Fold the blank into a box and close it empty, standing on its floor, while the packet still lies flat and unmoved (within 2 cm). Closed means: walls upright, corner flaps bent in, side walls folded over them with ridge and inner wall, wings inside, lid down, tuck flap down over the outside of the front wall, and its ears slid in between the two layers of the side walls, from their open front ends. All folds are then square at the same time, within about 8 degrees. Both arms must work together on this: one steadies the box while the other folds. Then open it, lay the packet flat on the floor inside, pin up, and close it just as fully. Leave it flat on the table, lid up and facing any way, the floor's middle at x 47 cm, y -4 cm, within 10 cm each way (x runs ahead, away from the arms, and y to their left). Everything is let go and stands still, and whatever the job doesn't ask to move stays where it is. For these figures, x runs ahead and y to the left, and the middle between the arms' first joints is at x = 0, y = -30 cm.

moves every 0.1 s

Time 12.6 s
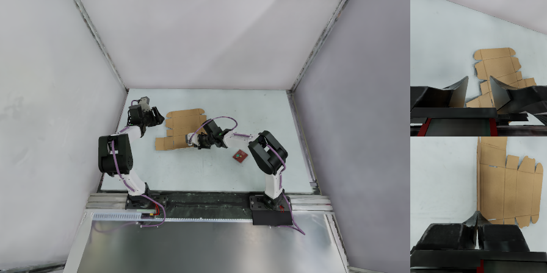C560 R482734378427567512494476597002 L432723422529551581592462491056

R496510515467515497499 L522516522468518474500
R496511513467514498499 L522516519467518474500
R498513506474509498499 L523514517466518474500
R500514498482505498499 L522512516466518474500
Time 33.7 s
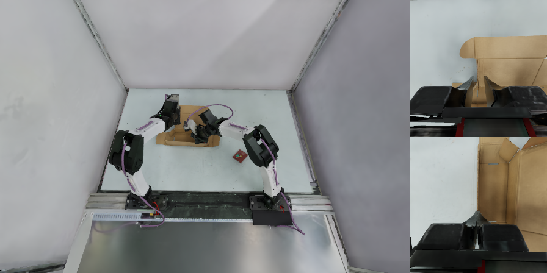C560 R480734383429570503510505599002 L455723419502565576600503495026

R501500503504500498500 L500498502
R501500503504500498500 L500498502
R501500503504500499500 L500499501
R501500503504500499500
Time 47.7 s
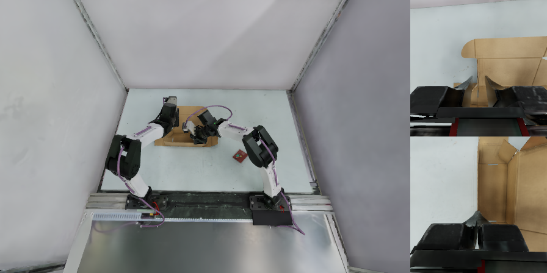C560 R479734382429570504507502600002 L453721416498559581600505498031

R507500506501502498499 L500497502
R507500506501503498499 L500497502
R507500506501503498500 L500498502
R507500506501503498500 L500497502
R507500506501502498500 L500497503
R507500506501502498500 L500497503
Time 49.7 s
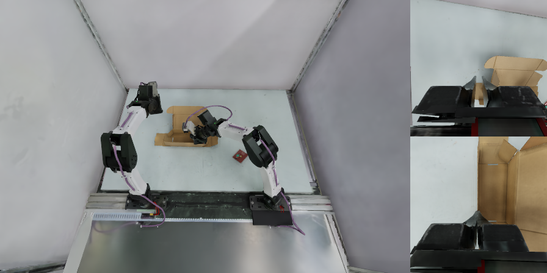C560 R479734382429570504507502600002 L435712423508573568599486503011

R507500506501502498499 L517573473475511494486
R507500506501502498499 L515547485486508497493
R507500506501503498499 L510529490492505498500
R506500506501503498499 L507511496496503498500
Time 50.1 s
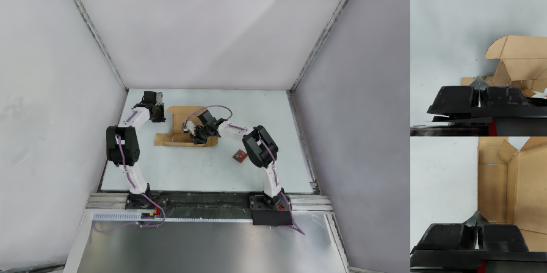C560 R479734382429570504507502600002 L438726418514582556599484499000

R507500506501503498499 L505504498498502498500
R507500506501502498499 L504505497498502498500
R507500506501502498499 L504505497498502498500
R506500506501502498499 L504505497498502498500
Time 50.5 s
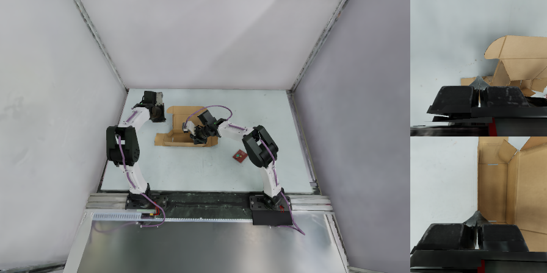C560 R479734382429570504507502600002 L439726418515582556599483498000

R506500506501503498499 L503505498
R507500506501503498499 L502505498
R507500506501503498499 L500504498
R507500506501502498499 L500502498
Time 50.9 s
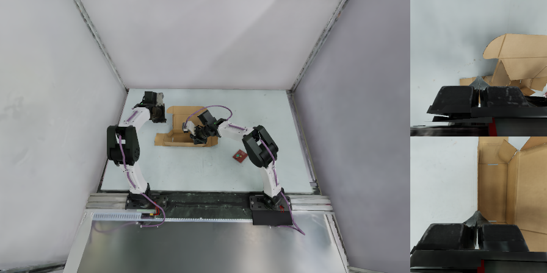C560 R479734382429570504507502600002 L440727417517582554598482497000

R507499506501502498499
R507500506501503498499
R507500506501503498499
R506500506501503498499 L505522497497500503500
R507500506501502498499 L511544496494501505500
R507500506501502498499 L512542494494501505500
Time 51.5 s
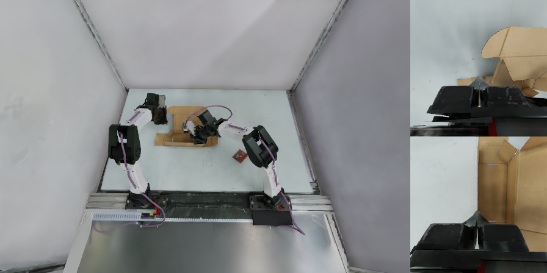C560 R479734382429570504507502600002 L441731416517584552598483497000

R507499506501503498499 L508528495496500504500
R507500506501503498499 L501505491501498502500
R507499506501503498499 L497491489505497501500
R507500506501502498499 L500489482510497501500
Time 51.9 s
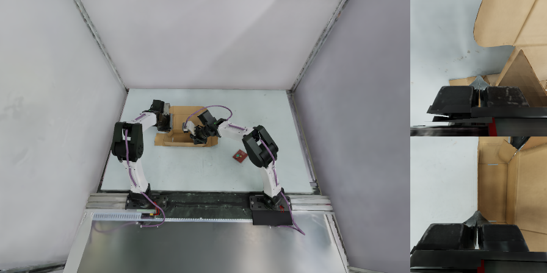C560 R479734382429570504507502600002 L444743410516588544599484495000

R507500506501502498499 L504482482516496500500
R507500506501503498499 L510476490522495500500
R507500506501503498499 L514475499524495499500
R507500506501503498499 L510477509520494499500
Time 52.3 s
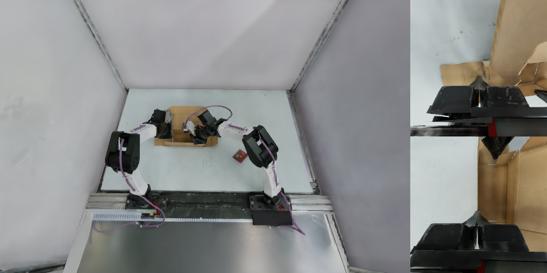C560 R479734382429570504507502600002 L448742399516584552599486493000

R507500506501502498499 L505480514515494499500
R507500506501502498499 L486480509502495500500
R507499506501503498499 L470480499491497500500
R507500506501503498499 L456481482490498500500
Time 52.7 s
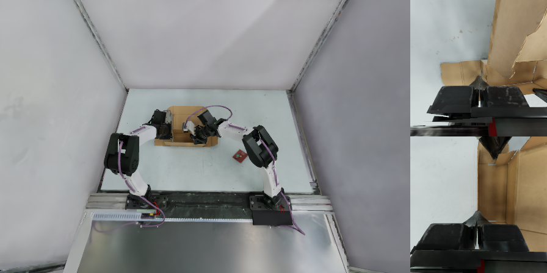C560 R479734382429570504507502600002 L445741399515584552599486495000

R507500506501503498499 L447482469494498500500
R507500506501502498499 L465490450
R507500506501502498499 L486492441
R506500506501502498499 L515493458
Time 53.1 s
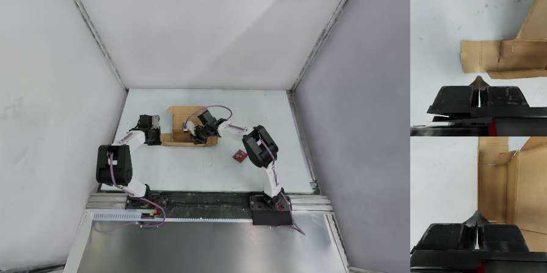C560 R479734382429570504507502600002 L434739385513587548599486498000

R507500506501503498499 L534494476
R507499506501503498499 L533496496
R507500506501503498499 L519497506501497500500
R507500506501502498499 L502497521502494500500
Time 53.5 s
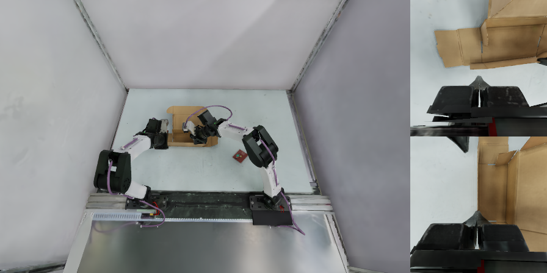C560 R479734382429570504507502600002 L445739380518587546598485491000

R507500506501502498499 L498496534502494501500
R507500506501502498499 L500492541504494501500
R507500506501503498499 L503488543506495500500
R507500506501503498499 L507487535506495500500
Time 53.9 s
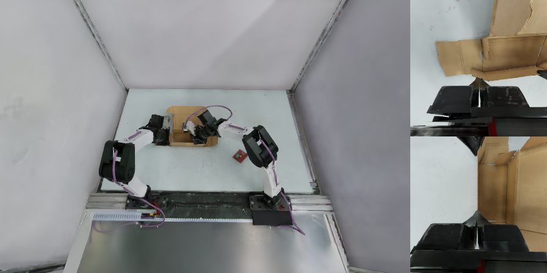C560 R479734382429570504507502600002 L446741386516588545599485492000

R507500506501503498499 L510489530505495500500
R507500506501502498499 L509489524505495500500
R507500506501502498499 L506490519505496500500
R507500506501503498499 L501489515504496500500
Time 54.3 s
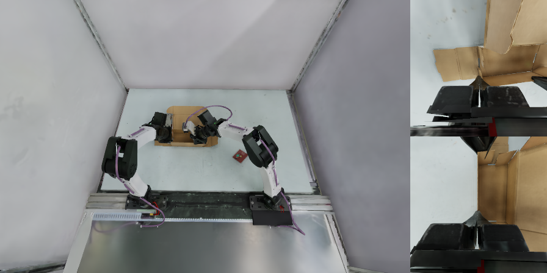C560 R479734382429570504507502600002 L449741390516588545599485493000

R507500506501503498499 L499489515505496500500
R507499506501503498499 L499489515505496500500
R507500506501502498499 L499490514504496500500
R507500506501502498499 L499491513504497500500
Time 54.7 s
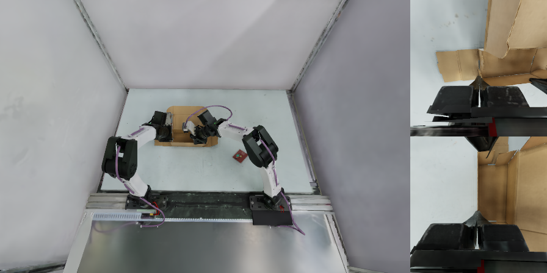C560 R479734382429570504507502600002 L448739392515587548599485495000

R507500506501503498499 L500494509503498500500
R507500506501503498499 L499498504
R507500506501503498499
R507500506501502498499
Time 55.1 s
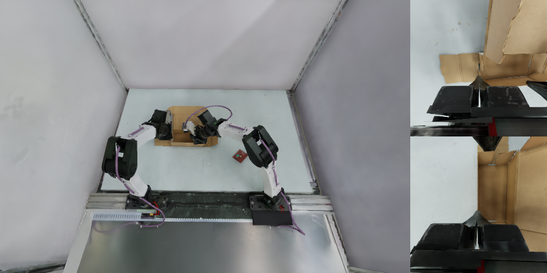C560 R479734382429570504507502600002 L448738394514586550599486496000

R507500506501502498499
R507500506501503498499 L485495504
R507500506501503498499 L469490508
R506500506501503498499 L461483510498501484540
R506500506501502498499 L456479509495503468540
R507496508496502498499 L463478503493506455537
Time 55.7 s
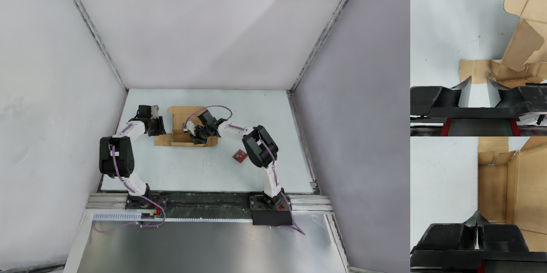C560 R479734382429570504507502600002 L433732401522582552596472503040

R507492511491502499499 L474477499492510447506
R507488513486502499499 L488483492493514446530
R505485512483502500499 L495487487494516446528
R505485509488502501499 L506500472496514459519
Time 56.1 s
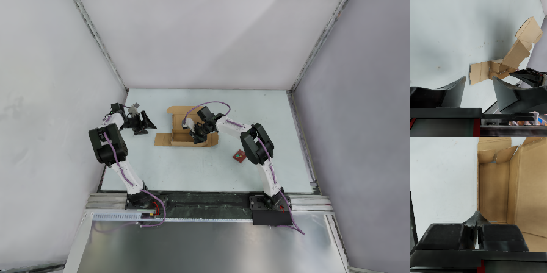C560 R479734383431572495507514599002 L421730404557568546575434504070

R505486507493502501499 L513509460498511472500
R505488507497503502499 L518503462500508483500
R503487508498503502499 L517497473502506488500
R502486510499503503499 L513489485503504491500
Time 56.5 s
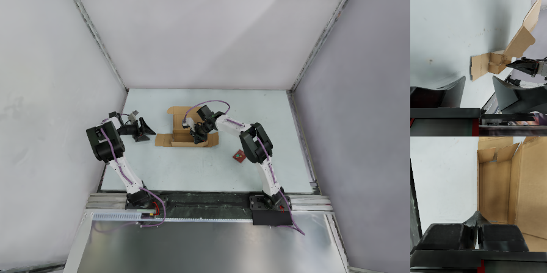C560 R479734383432573492507518598002 L422735397568560541565424503071

R502486510499503503499 L510488490503503492500
R501487511500503503499 L510489489502503493500
R499489510502502503499 L510489489502502493500
R495490509503501504499 L509490490501502494500
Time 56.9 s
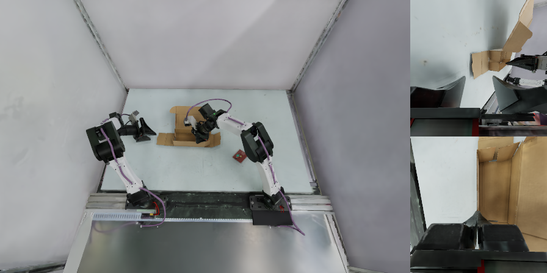C560 R482733383432573490510522597002 L423734396571557541563422500071

R493491508504500504499 L507491493501501496500
R493491507504499504499 L503491498
R493492507505499504499 L501495499
R494492506505499503499
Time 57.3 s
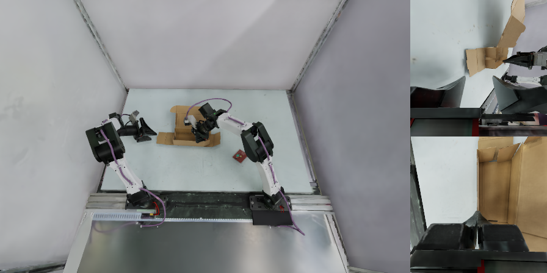C560 R481732384431572491510521597002 L425731395573555541560420498071

R495494505504499503499 L499502499
R496495503503499502499 L499503500
R497495502502499502499 L499502500
R498496501 L499502500
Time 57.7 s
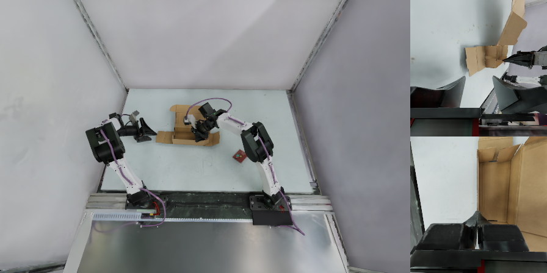C560 R481732385430571493510520598002 L425731394573554541560420498071

R498496500 L499502500
R499496500 L499502500
R499497499 L499502500
R499497499 L499502500
R499498499 L499502500
R499498499 L499502500
R500498499 L499502501
L499502501
L499502501
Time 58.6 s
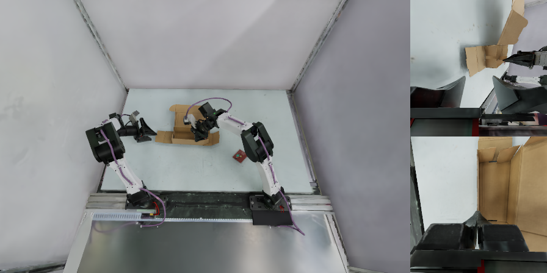C560 R480731385430571493509519598002 L425731394573554541560420498071

L498502501
L499502501
L502510504
L506517507
L511517506
L514515503
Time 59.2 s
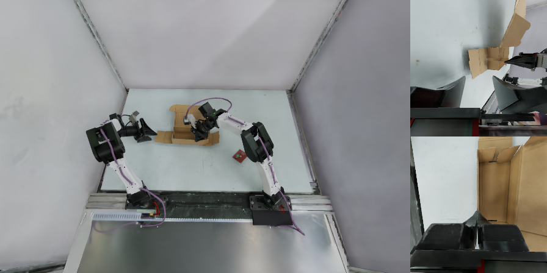C560 R480731385430571493509519598002 L425733395572555543561421499071

L526511502
L534507502
L539503502
L538496504
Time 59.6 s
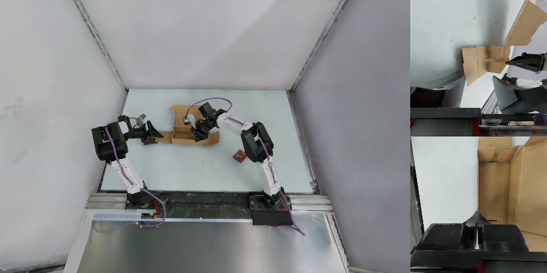C560 R480731385430571493509519598002 L435737394574555539560420502071

L533492507504500501500
L530492508503499501500
L528493508503499501500
L528494507503499501500
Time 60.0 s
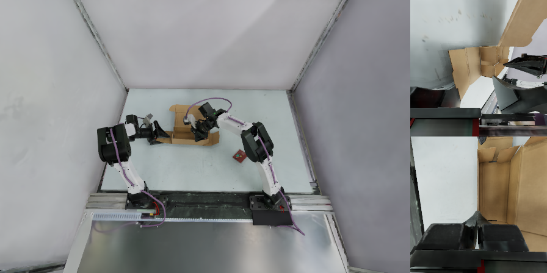C560 R480731385430571493509519598002 L444737394573556539560420502071

L520493506503499501500
L512493507504499501500
L505493507504499501500
L504494506504500501500
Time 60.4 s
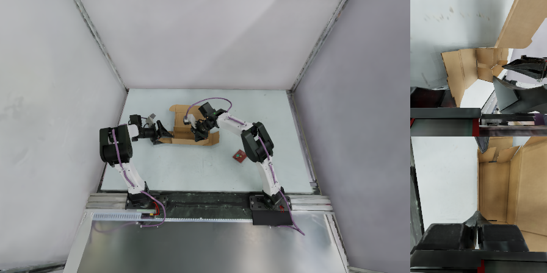C560 R480731385430571493509519598002 L447737394573556540560420502071

R500504497505500499499 L505487504504501501500
R500508495510500499499 L506481504503501501500
R500513494515500499499 L510477508503501501500
R499515496518501498499 L513477511
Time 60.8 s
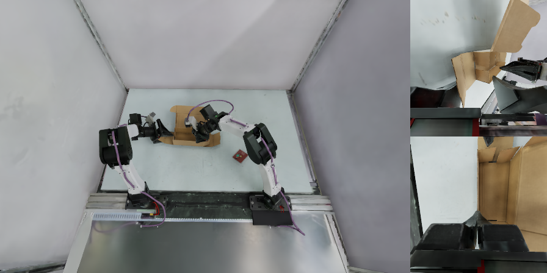C560 R482731383429571495509516598002 L447734395572555541560420501071

R496513502516501499499 L511482512
R496510507512501499499 L513483511
R497508511509501499499 L513484507
R499507510506502499499 L512486506
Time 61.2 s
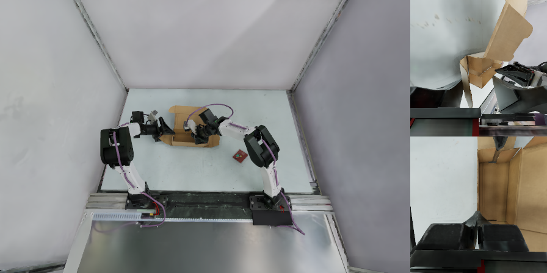C560 R480732381429571501508506600002 L451731396573556540560420502071

R500508507505502498499 L511486508
R501509506504502498499 L509488511
R501508505503501498499 L509489513503501501500
R501507503 L509488515504501501500
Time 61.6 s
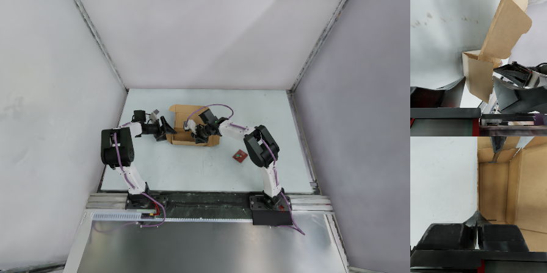C560 R480733383429571505509502600002 L453730397572557540561421502071

R501506501 L510488517504501501500
R501506499 L508490514503501500500
R501506497 L506492512503501500500
R501505497 L505494510503501500500
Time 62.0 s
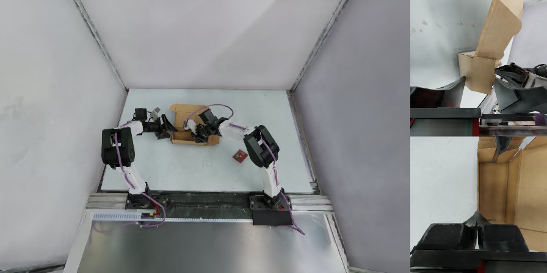C560 R481733384430571506509500600002 L454729398572556540561421502071

R500505497 L504496509
R500505497 L504496509503501501500
R500504497 L504496509503501501500
R500504497 L504497508
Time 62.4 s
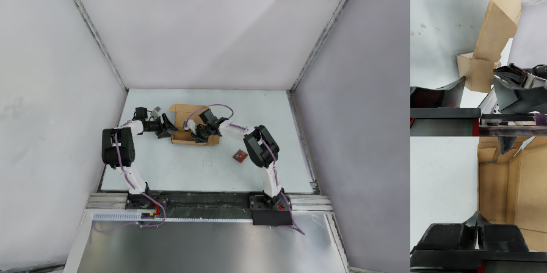C560 R480733384430571506509500600002 L455727399572556540561421500071

R501504497 L502499506
R501504497 L500502503
R501504498 L499503501
R501504498 L499503500
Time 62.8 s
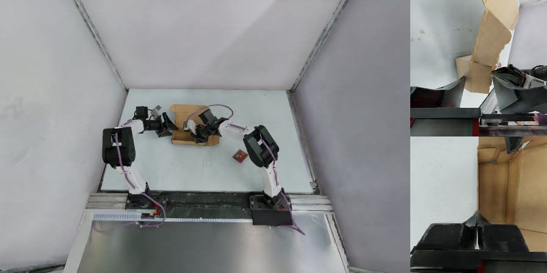C560 R480734384430571506509500600002 L456727401572556541561421499071

R501503498
R501502498
R501502498
R501502498
R501502498
R501502498
R501502498
R501502498
R501502498
R501502498
R501502498
R501502498
R501502499
R501502499
R501502499
R501502499
R501502499
L485490501
L470480502500501500500
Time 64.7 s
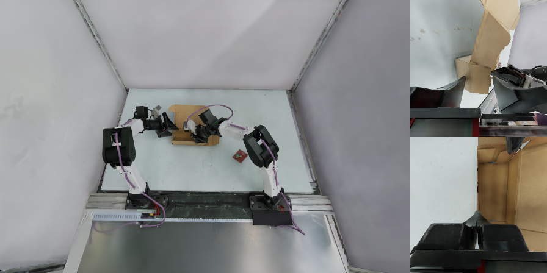C560 R480734384430571506509501600002 L455726401572556541562421500071

L469478502
L471482498
L485499490498504498474
L492510487497505497474
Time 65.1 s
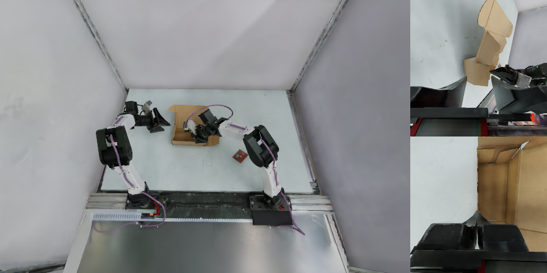C560 R480734383430571505508501600002 L445721404570557543563422500055

L495516490498505497460
L495516493500504497472
L495513495501503497461
L496510496502502497477
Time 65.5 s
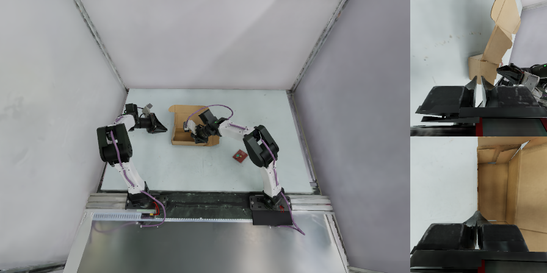C560 R480734383430571505508501600002 L443726402571558540563422501005

L500507496502502497490
L503505496502502497500
L510503492504500509500
L516503489506498521500
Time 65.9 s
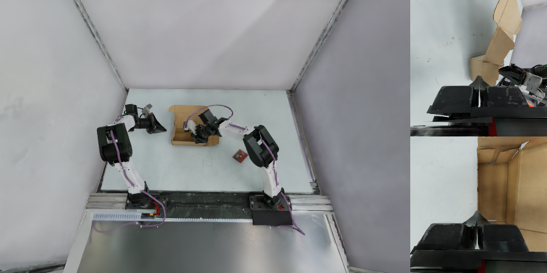C560 R480734383430571505508501600002 L443729402569560541565424501000

L521495489510495532500
L524480495515494539500
L523480502519492542500
L520491504518489544500
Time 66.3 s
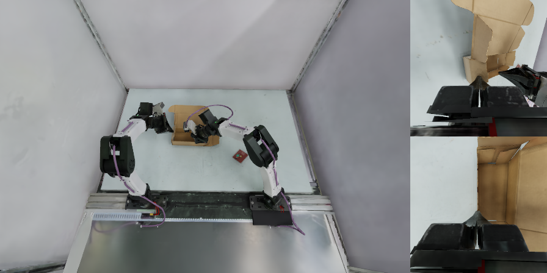C560 R480734383430571505508501600002 L453724399550573547584447492000

L513508502516488542500
L506516501516488540500
L493512503514489534500
L486504507512490528500
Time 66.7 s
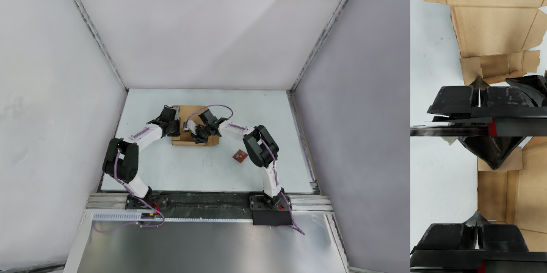C560 R480734383430571505508501600002 L462729397518580557598487489000

L484488509510491518500
L485478509507493511500
L490477507505495507500
L494478505505497504500
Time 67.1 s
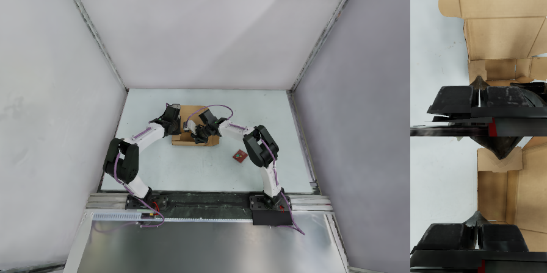C560 R480734383430571505508501600002 L459726399506579562600497493000

L489486502504498503527
L484491499503499503527
L477493500503499502540
L471494500503500502528
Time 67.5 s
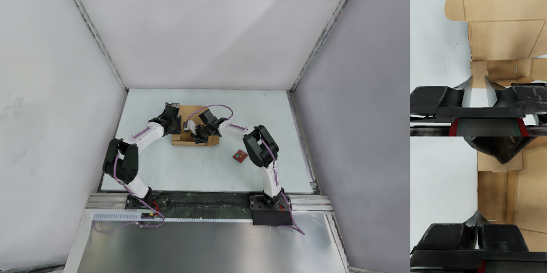C560 R480734383430571505508501600002 L456724400505578562600499494039

L475496499503500501522
L484498497502501501508
L495497497503502501500
L498496498503502501500
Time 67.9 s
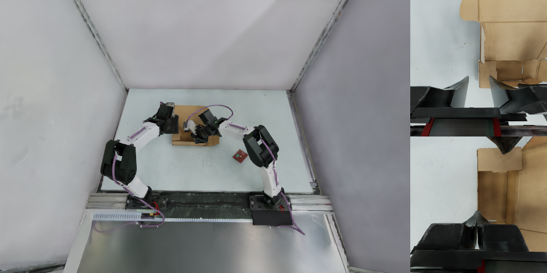C560 R480734383430571505508501600002 L451725400503579562600499496053

L498496498503501501500
L497496498503501501500
L498496499503500500500
L498496501
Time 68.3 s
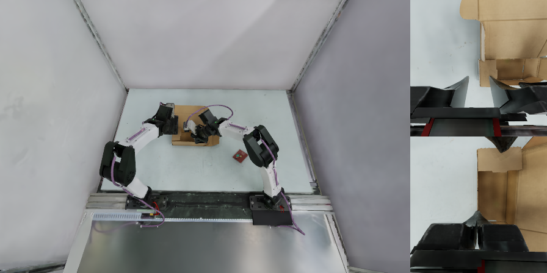C560 R480734383430571505508501600002 L451724399504578563600500495053

L499498502
hold
hold
hold
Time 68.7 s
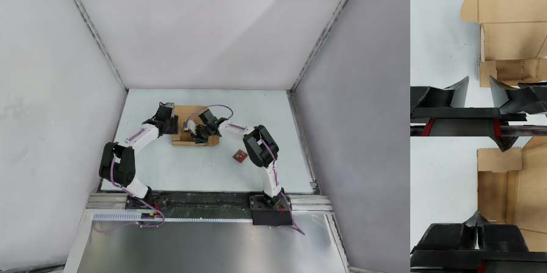C560 R480734383430571505508501600002 L451724400504577564600499494053

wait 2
L499510500
L499520499
L500520499
L501519501500499501493
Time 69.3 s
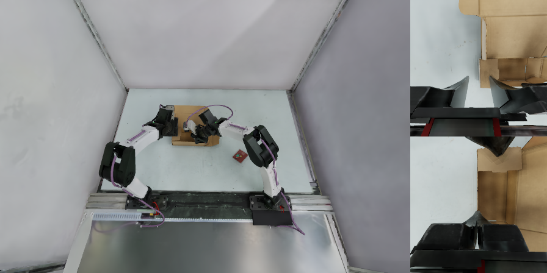C560 R480734383430571505508501600002 L450727399504577564600500495053

L503517504500499500493
L503521504500499500495
L504525501
L504522500
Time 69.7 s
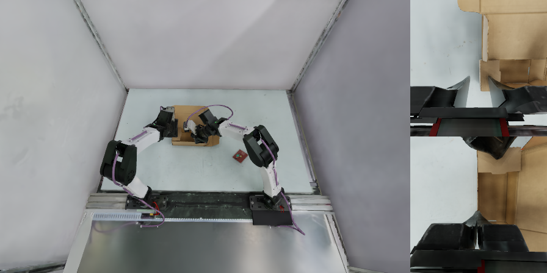C560 R480734383430571505508502600002 L450730399503576565600500495047

L504518501499499500489
L504516502499499500489
L504516501498499500492
L504518500
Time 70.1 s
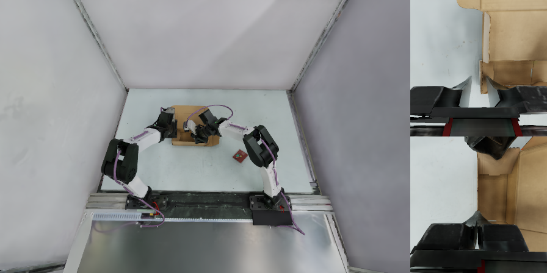C560 R480734383430571505509502600002 L450733400503575566600500495037

L504519499
L504519498
L504516498
L504513498
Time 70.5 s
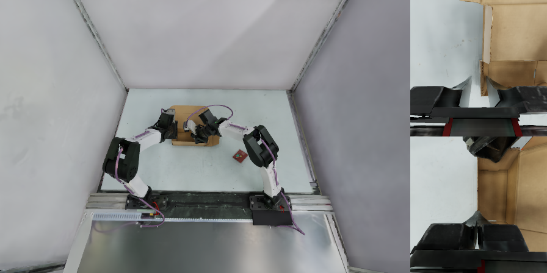C560 R480734383430571505509502600002 L450736400503576565600500495037

L504510498
L504510498
L504510497
L504510497
